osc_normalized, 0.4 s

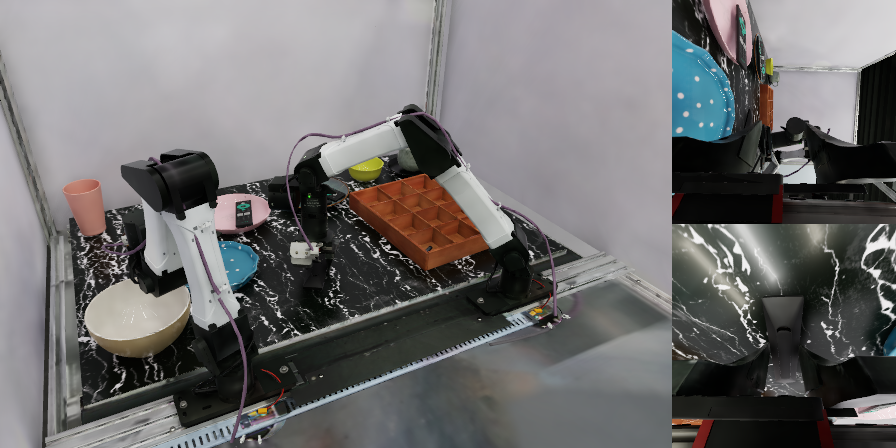R 269 34 16, -18 9 -98, 53 85 -2, 44. L 350 244 150, 73 -68 -1, 2 1 100, 67. Camera -633 421 705, 78 -37 -51, -44 -90 0

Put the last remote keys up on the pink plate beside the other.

[0.018, -0.009, 0.284, 0.013, 0.036, -0.066, 0.32, 0.000, 0.000, 0.000, 0.000, 0.000, 0.000, -0.60]
